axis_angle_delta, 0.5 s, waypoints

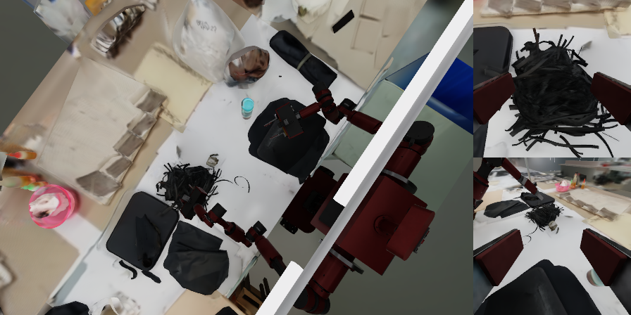R 511 -117 330, 45 78 -43, 87 -50 0, 66. L 696 420 185, 65 3 -76, 4 -100 0, 91. Camera 551 125 1290, 2 -4 -100, -82 -57 0

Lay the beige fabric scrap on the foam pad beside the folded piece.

right position: 0.0 0.0 0.0; gripper: 6.6
left position: -4.7 -19.9 -4.6; rotation: -0.11 0.96 0.25 9.0; gripper: 9.2
